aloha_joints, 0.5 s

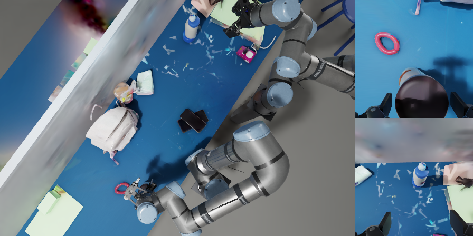R joints -71 -54 -111 -77 81 16, 381 -336 424, 50 0 -87, 0 -100 0, 88. L joints -23 -62 -135 -69 81 66, 278 478 167, 18 0 -98, 0 -100 0, 88. Camera 268 218 1452, 7 -9 -99, -82 -57 0
[-0.409, -1.075, -2.360, -1.206, 1.408, 1.150, 1.00, -1.245, -0.940, -1.941, -1.336, 1.411, 0.285, 1.00]

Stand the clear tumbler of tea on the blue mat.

[-0.409, -1.082, -2.375, -1.184, 1.408, 1.150, 1.00, -1.245, -0.940, -1.941, -1.336, 1.411, 0.285, 1.00]
